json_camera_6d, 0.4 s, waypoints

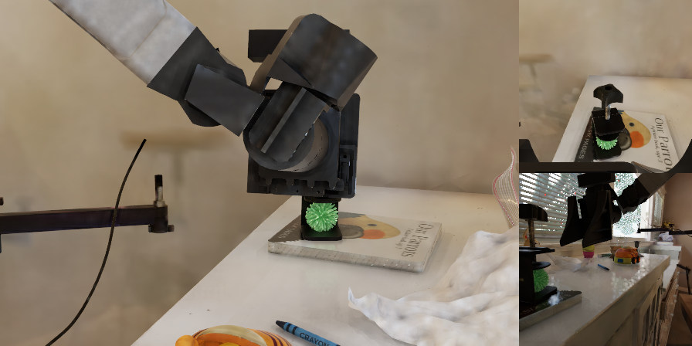R 53 16 694, 21 2 98, 98 4 -21, 55. Camera 253, 0 -98 -21
{"arm": {"position": [0.053, 0.016, 0.694], "rotation": [0.047, -0.999, 0.006, 0.976, 0.045, -0.212], "gripper": 0.055}}

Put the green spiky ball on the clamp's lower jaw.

{"arm": {"position": [0.053, 0.018, 0.695], "rotation": [0.049, -0.999, 0.011, 0.976, 0.046, -0.214], "gripper": 0.055}}
